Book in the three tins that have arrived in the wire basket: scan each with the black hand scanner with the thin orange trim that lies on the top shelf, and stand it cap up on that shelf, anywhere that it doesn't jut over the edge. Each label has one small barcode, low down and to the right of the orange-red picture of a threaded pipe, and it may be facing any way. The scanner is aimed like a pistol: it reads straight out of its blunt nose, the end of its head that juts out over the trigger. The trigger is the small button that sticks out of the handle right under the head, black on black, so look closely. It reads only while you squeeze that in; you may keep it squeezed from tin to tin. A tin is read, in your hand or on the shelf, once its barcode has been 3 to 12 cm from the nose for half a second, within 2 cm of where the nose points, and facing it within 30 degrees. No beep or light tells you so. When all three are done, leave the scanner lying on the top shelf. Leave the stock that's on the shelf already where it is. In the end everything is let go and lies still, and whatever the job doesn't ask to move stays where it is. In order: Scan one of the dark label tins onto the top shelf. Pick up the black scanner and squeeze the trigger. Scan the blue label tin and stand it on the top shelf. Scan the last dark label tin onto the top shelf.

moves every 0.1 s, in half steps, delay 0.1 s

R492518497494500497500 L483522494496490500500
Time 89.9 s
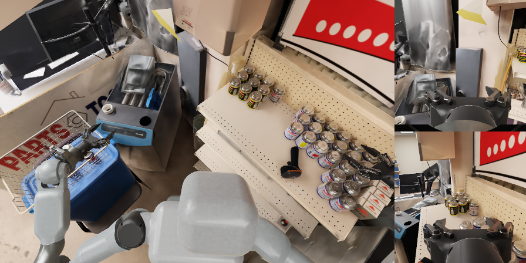C562 R644671322459530586590503543090e620688196 L392705365540528587591498458089e371714217

R486536495488502495500 L465542486492482497500
R481548492483502494500e473452471 L460556480490478495500e521478452
R481550492483502494500e467436470 L458556479490478495500e517464452
R483552490481504494500 L460556480488478497500
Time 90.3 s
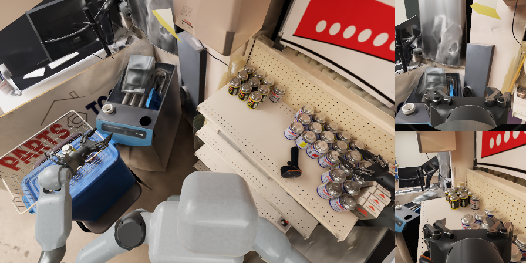C562 R640678321461538584591503542090e617683193 L383715362528532591596494473089e374712211

R481552490481504494500 L460554482488478497500
R479550492479504494500e469440485 L462556480486478495500e511466471
R479544494481502494500e469426489 L462550482488480495500e507452473
R481548492479502494500 L460552480486480497500
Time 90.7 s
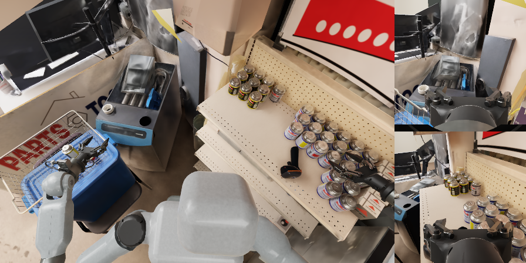C562 R636687320464550579592504539090e612673190 L374725359514538591599489489089e376707205

R479548492477504494500 L456554479486476497500
R481538494480504496500e472432501 L464546482488480495500e503460488
R479536494480502496500e465420506 L466546482486480495500e497446492
R481546490475506493500 L456552479482476496500
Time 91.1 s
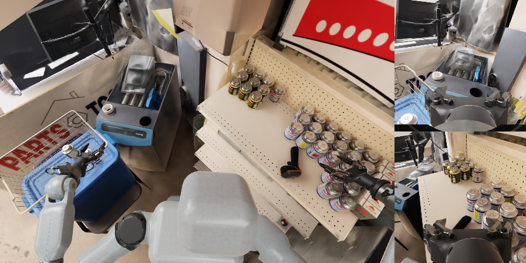C562 R632696319468563571593507535090e606660190 L364736354499548588598485509089e377700202

R483536494481504494500 L467540484486482497500
R478534496482502496500e470430519 L467540484488480495500e493458505
R478540496478504496500e463412528 L458548481485474494500e489446509
R485536490478504496500 L468540483486482497500
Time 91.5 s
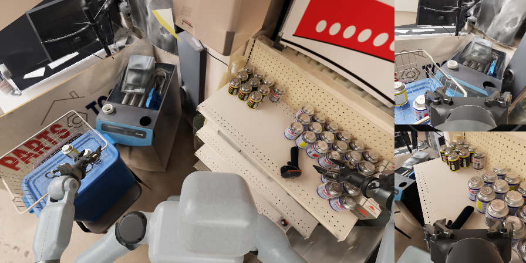C562 R629702318471571564594508533090e602650192 L357744351488556582595484525089e376695203

R483532492478506496500 L469536485486482497500
R478534496477506494500e466426539 L454546479482474496500
R478526498482502496500e462424540 L471532487488482497500e488478517
R485530492479504494500 L469530487488482497500e486478521
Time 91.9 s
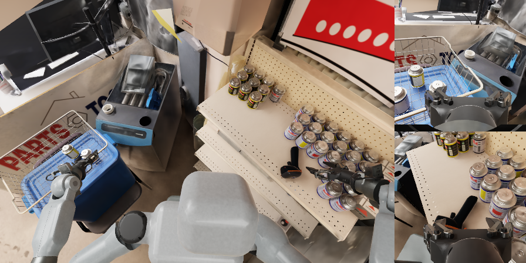C562 R625708317476581554596510528090e596636199 L350752347477564573590484541089e373691206

R485530494479508494500 L459536484484476496500
R480524498484504496500e463438546 L471530489488482497500
R484518498486502497500e456434554 L477522490490486499500
R493522491482506496500 L475522487490484499500
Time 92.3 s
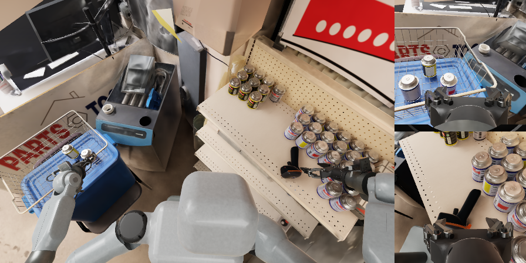C562 R622712317480587545597510523090e590626207 L344757345469571564583487554089e371689210

R490518495486504497500 L477520492490486499500
R492514497490502497500e463454546 L481516494492488499500
R492510499494502497500e454450553 L486512495494492499500
R499512492490504497500 L488508497496494500500
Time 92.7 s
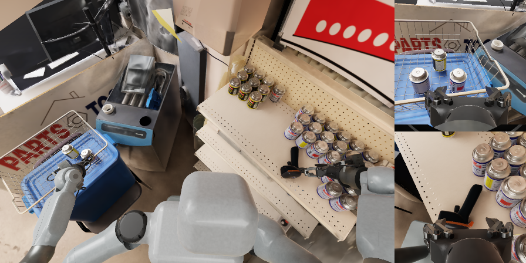C562 R620713317482589542597510521090e585620213 L341760343466574558579489560089e369689213

R499510494492502497500 L488508497496492500500
R496508498494502499500e470472541 L488508497496492500500
R494508499494502499500e465468547 L490508497496494500500
R497510494492502497500 L488508497496494500500
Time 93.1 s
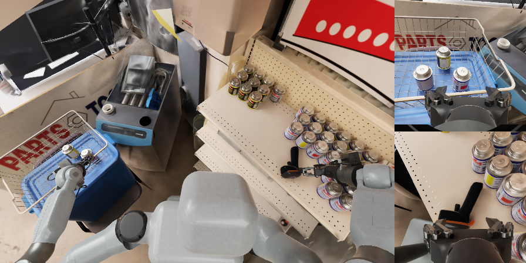C562 R620715317483591538598510519090e580615219 L339762342463576554576491564089e368689215

R496506496 L492506497e497512506
R498504500 L496502500e500512502
Re490492515
Re490492515 L496500498
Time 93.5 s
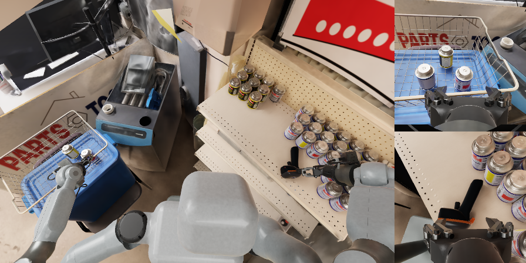C562 R619715317484591538598509519090e577612223 L338762342463576553575491566089e368690215

R498502496
R496502498
hold
hold
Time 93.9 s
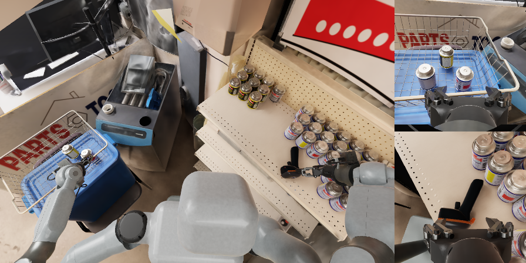C562 R619716317484592537598509519090e576611225 L338762342462576553575491566089e368690216

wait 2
R497504508496502500500 L474508499496494500500
R494508515492504501500 L450518497492488497500
R496510522490506499500 L436524497490486497500
R497512524490506499500e486482559 L428526494490484499500
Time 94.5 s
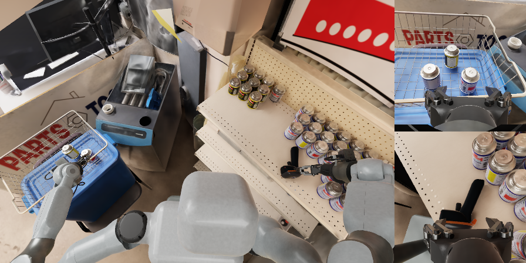C562 R618717319484593534598511516090e576610229 L330765342460579547570493571089e366690220

R496512520492504499500e482482560 L432524495490486499500
R498516520490504497500 L434526495490486499500
R495520524488506497500 L432526495490484499500
R493522525488506499500 L434528493490484501500
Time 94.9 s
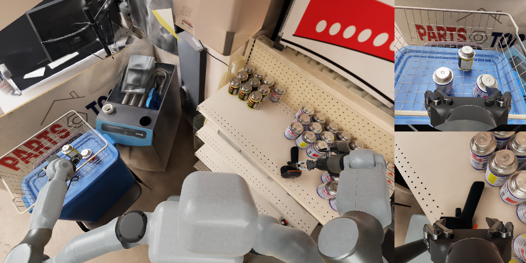C562 R616720324486595528599512510090e574607240 L315771341456582536562499579089e363691228

R496526520494502499500e490492555 L432528493490486501500
R498530516e493494548 L432532493490486501500
R499532506496502498500 L432530493492484501500
R497530506 L443542492492486499500
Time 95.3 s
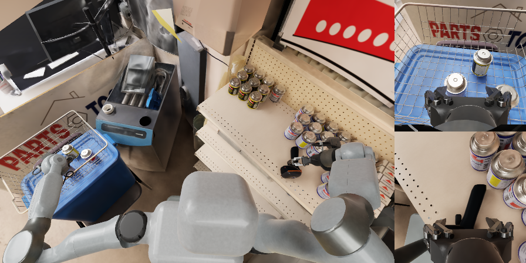C562 R616725327487596526599511509090e573606247 L304776340453584527555504584089e360691236

R495526506 L450552493494488501500
R495524506 L458552494494490501500
R495520506 L479548494496496500500e495512526
R498516504 L490540497e499512514
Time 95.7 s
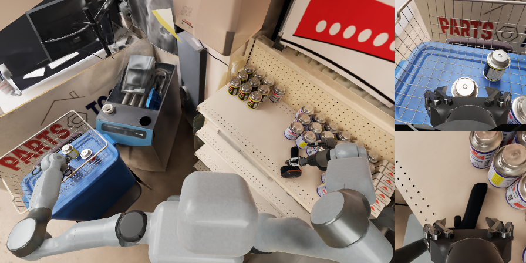C562 R615729328487596526599511509090e574607250 L296786338451584521550507587089e359691243

R498512504 L498534498
R498510504e498500516 L502526502
R500508504e499500514 L502522500
R500508500 L500520500
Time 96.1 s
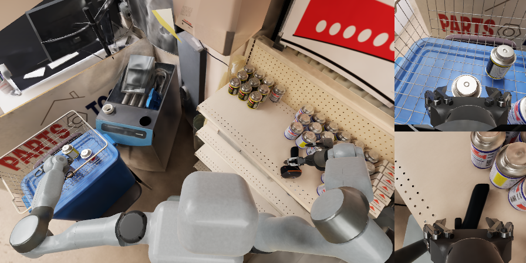C562 R615731329487596526599511509090e575607252 L295791338451584521549507587089e359692245

R500508500 L502516500
R500508502 L502514500
R500508502 L502514500
R500506502 L502516502
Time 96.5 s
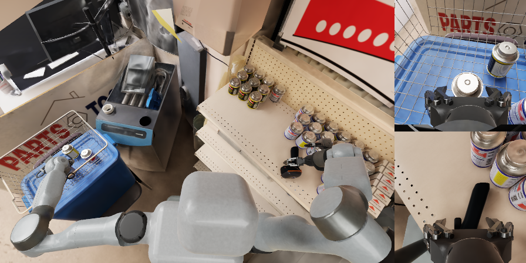C562 R615732329487596526599511509090e575607253 L295794337451584521549507587089e359692246

R500506502 L502514502
R500504502 L502508502
L502504502
L504502502
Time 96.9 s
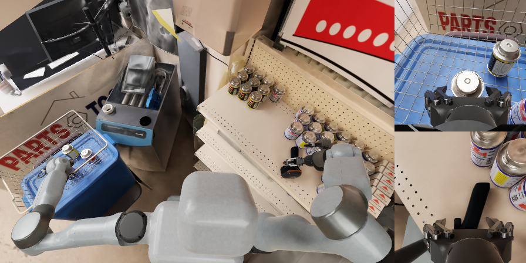C562 R614733329487596526599511509090e575607253 L295796338451584521549507587089e359692247

L504502502
hold
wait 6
R500500500500500500460 L500500500500500500460
R500500500500500500460 L500500500500500500460
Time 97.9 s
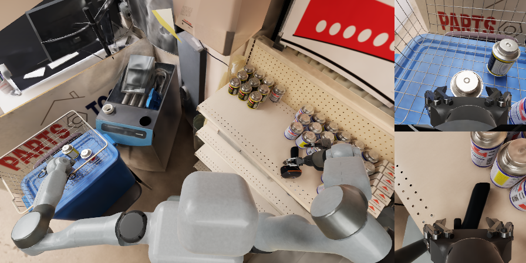C562 R614733329487596526599511509079e575607253 L295796338451584521550507587079e359692247

R500500500500500500460 L500500500500500500460
R500500500500500502460 L500500500500500500460
R500500500500500500460 L500500500500500500460
R500500500500500500460 L500500500500500500460
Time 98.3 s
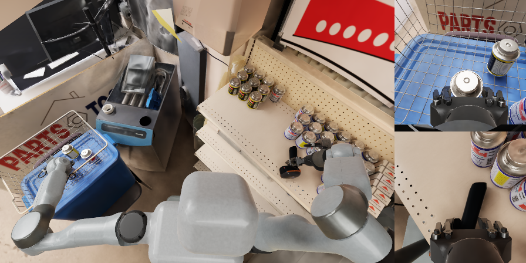C562 R614733329487596526599511509054e575607253 L296796338451584521550507587065e359692247

R500500498500500500460
R500490500 L500474504
R498480502 L499450508502500500490
R497470506502498500490 L496428520510502503490
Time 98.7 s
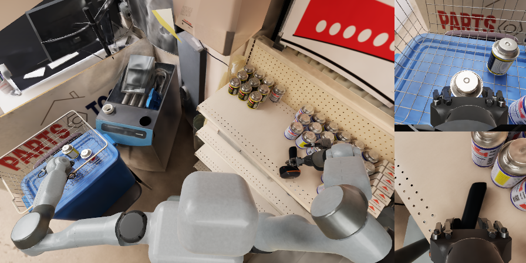C562 R614731329486596525599512510054e574607252 L296790338451585522550507586065e359692245

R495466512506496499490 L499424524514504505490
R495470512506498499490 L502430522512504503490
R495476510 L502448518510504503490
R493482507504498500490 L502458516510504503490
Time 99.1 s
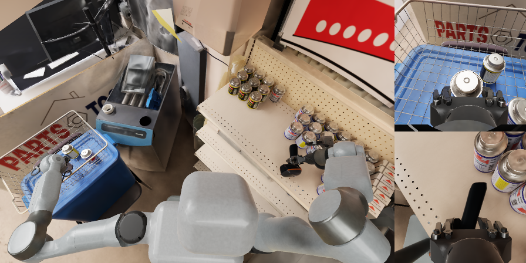C562 R613727330486595527599511511054e573606250 L296779342450582529552502585063e360693240

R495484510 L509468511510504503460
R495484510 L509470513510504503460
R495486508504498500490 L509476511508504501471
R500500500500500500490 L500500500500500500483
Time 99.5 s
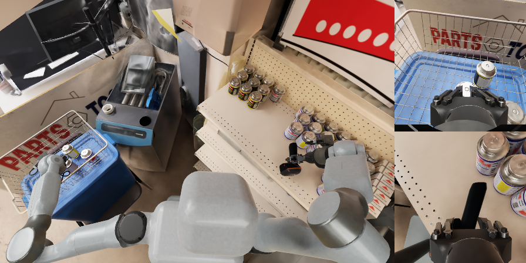C562 R612726331485595528599511512054e572606250 L298774344450579535555498584001e360693236

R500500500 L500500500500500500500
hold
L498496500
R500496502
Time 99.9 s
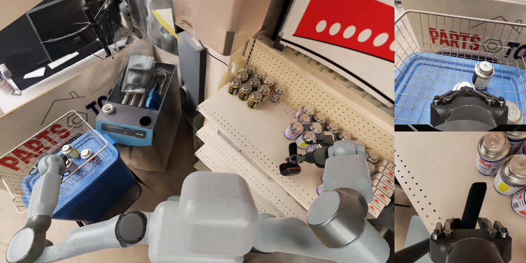C562 R612726331486595528599511512054e572606250 L298774345450579535555498584000e360693236

R500496502 L498496500
L498498500
L498498500
L496498498
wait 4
L515494488500500500540
L531488477500500500540
L539486474500500500540
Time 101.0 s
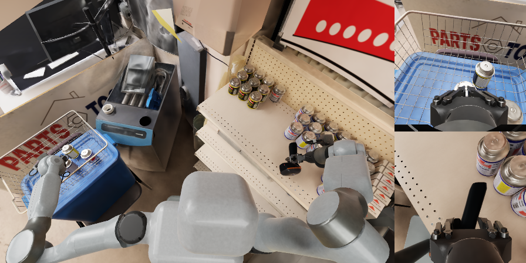C562 R612726331486595528599512512054e572606250 L300773341450579534554498584027e361693233

L538486480500502500540
L532488483500502500540
L526492487500500498538
L519496492500500498522
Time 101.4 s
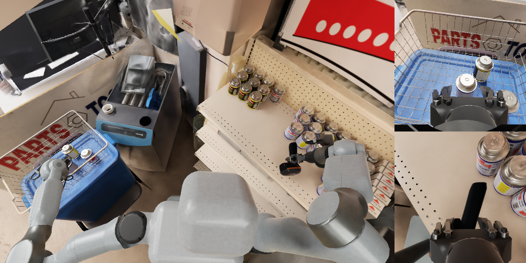C562 R612726331486595528599512512054e572606250 L306771338450579535555498584080e363693227

L513496493500500500510e503488490
L513496493e503488490
L513496491
L513496489
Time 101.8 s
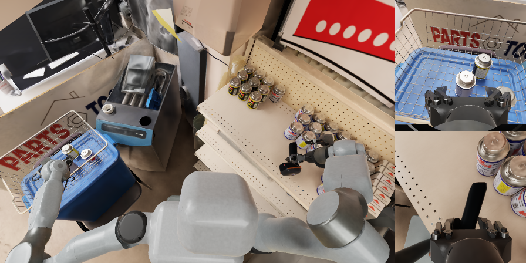C562 R612725331486595528599512512054e572606250 L308770336450579535555498584089e364692225

L513496489
L513498491
L509500495
L504502498
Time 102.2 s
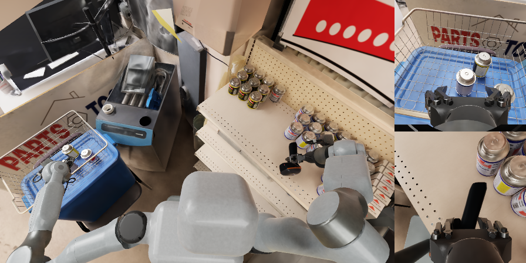C562 R612725331486595528599512512054e572606250 L310769335450579535555498584089e364692224

hold
hold
L486522515494498499500
L469540529488494501500
L473532523490494501500
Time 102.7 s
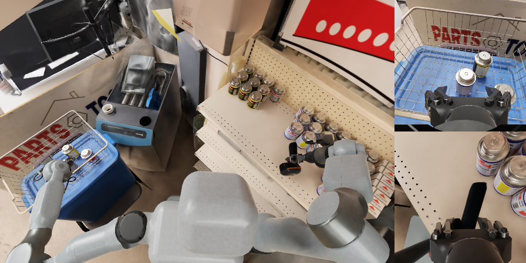C562 R612725331486595528599512512054e572606250 L308772338449580531554501584089e363692228

L472538513492494501500
L466552515492494501500
L465564524490496499500
L472544513494496499500
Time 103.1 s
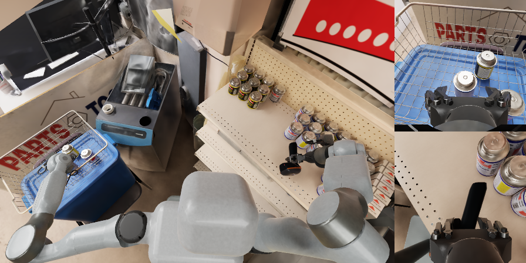C562 R612725331486595528599512512054e572606250 L303782343449582525551506586089e360692240

L476540503
L480542500
L484544500
L486534501
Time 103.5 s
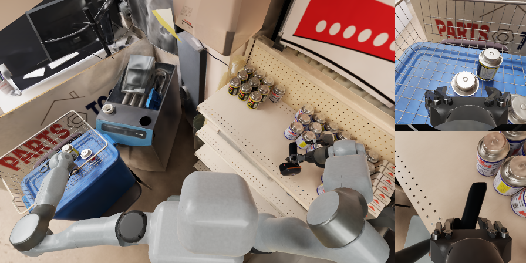C562 R612725331486595528599512512054e572606250 L299790344448582524550506586089e359692247

L488528501
L492516499
L494514499
L496516502
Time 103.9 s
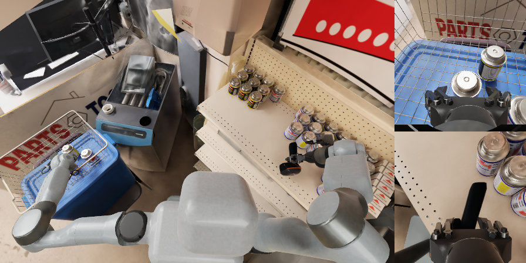C562 R612725331486595528599512512054e572606250 L297793344448582524550506586089e358692250

L496518502
L494516499
L494514499
L494516499
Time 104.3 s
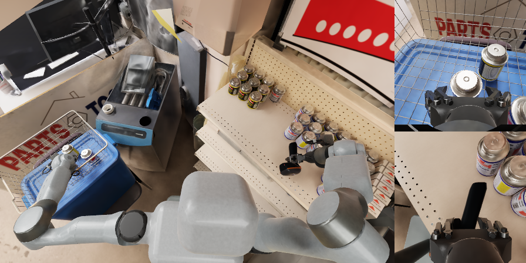C562 R612725331486595528599512512054e572606250 L296796345448582524550506586089e358692252

L496510502
L498504500
hold
hold
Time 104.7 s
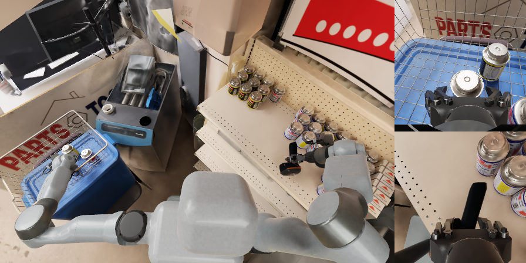C562 R612725331486595528599512512054e572606250 L296797345448582524550506586089e358692253

hold
L500502500498500500460
L500502500498500500460
L500502498500500500460
L500500498500500500460
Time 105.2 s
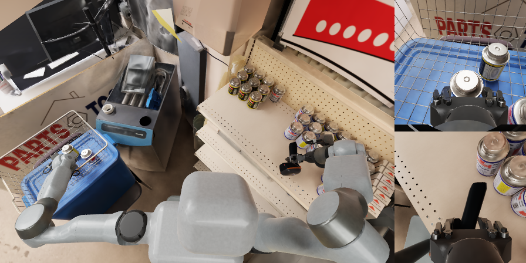C562 R612725331486595528599512512054e572606250 L296797345448582524550507586065e358692253

L500500498500500500460
L500500498500500500460
L500482500
L500466504
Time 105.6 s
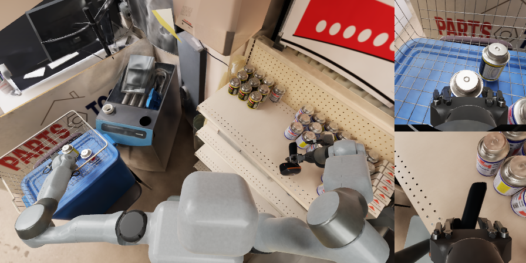C562 R612725331486595528599512512054e572606250 L296797344449583523550507586065e358692252

L500434516
L505414525508502503490
L513404530514500503490
L519404526514500501490
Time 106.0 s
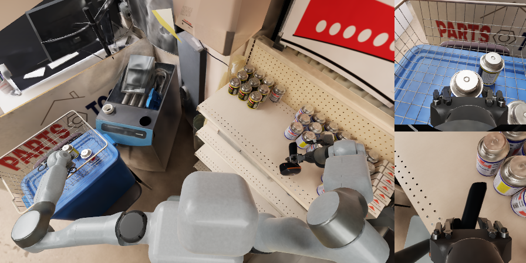C562 R612725331486595528599512512054e572606250 L297781346447581525550505587065e359693246

L533410532514502499490
L539416530516502500490
L526450521512502501490
L509478513506502501490
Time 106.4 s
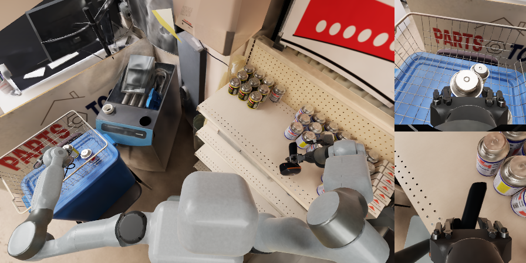C562 R612725331486595528599512512054e572606250 L303769350448579532550499586065e359693241

L499492506
L497492506
L497492506
L497492506
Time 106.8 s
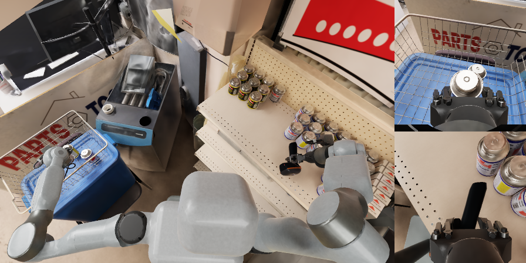C562 R612725331486595528599512512054e572606250 L303769350448579532551499586065e359693240

L497494506
L498496504
hold
hold
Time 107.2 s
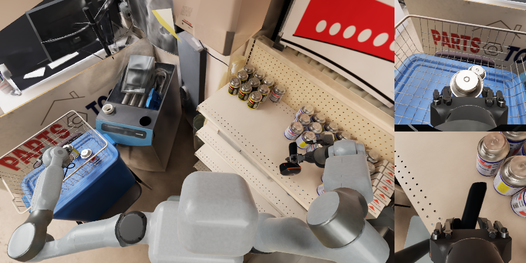C562 R612725331486595528599512512054e572606249 L303768350448579532551498586065e360693239

hold
R500492502 L525482509506504499490
R500482502502498500490 L549464515511510495490
R500478502 L557462516511512495490
R497476506504498500490 L561466516511514495490
R493474509504498500490 L569470515513516493490
